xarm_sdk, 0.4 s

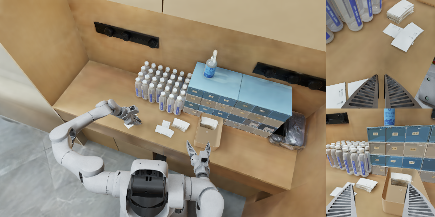R 338 -255 202, 93 1 -36, 0 -100 -3, 119. L 537 138 48, 18 -47 -86, -94 -35 0, 13. Camera -166 -39 1351, 54 1 -84, 6 -100 3
right.set_servo_cartesian([338.1, -254.5, 201.6, -175.6, -68.7, -4.3])
right.set_gripper_position(843)
left.set_servo_cartesian([536.8, 138.5, 47.5, -179.9, -30.2, -69.3])
left.set_gripper_position(94)

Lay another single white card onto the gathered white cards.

left.set_servo_cartesian([538.7, 192.1, 42.6, -180.5, -29.4, -58.3])
left.set_gripper_position(103)
